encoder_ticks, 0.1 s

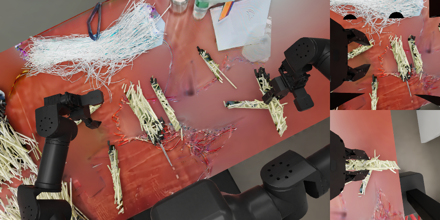R joints -42 -90 64 -87 56 -75 32, 217 -515 100, -18 2 -98, 16 99 -1, 36. L joints -54 33 -58 -76 -20 19 -85, 499 150 94, -5 -20 -98, -96 28 0, 76. Camera 201 -15 1264, 15 -8 -99, -46 -89 0
1569,1025,2779,1062,2686,1192,2416,36,1435,2427,1383,1179,1818,2264,1081,76

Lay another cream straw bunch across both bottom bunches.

1567,1023,2777,1060,2685,1191,2416,0,1467,2455,1442,1192,1857,2334,1118,77
